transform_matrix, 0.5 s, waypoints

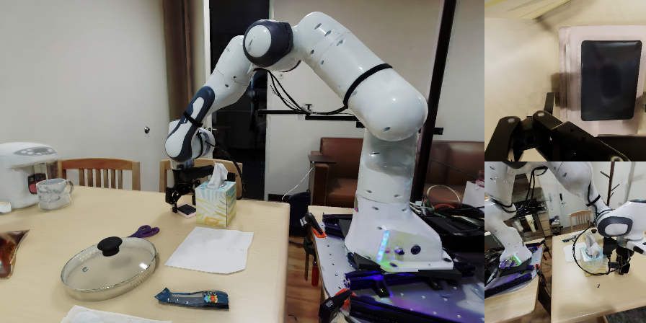R 606 -245 6, 0 -1 -100, 51 86 -1, 88. Camera 233 599 408, 17 -96 -23, -99 -17 1
matrix: -0.858 0.513 -0.004 0.606 0.513 0.858 -0.005 -0.245 0.001 -0.007 -1.000 0.006; gripper: 0.088

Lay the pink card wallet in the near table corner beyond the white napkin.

matrix: -0.857 0.515 -0.005 0.610 0.515 0.857 0.003 -0.245 0.006 0.000 -1.000 0.005
